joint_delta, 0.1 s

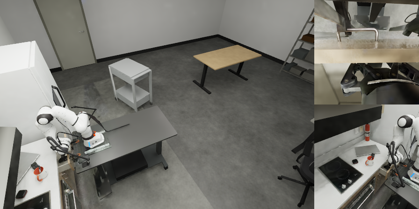R joints -11 42 10 -158 18 202 -22, 319 -14 -131, 4 0 -100, -4 100 0, 75. Camera -183 1389 1584, -33 -68 -65, -90 44 0

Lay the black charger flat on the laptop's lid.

R515461494483514470499506
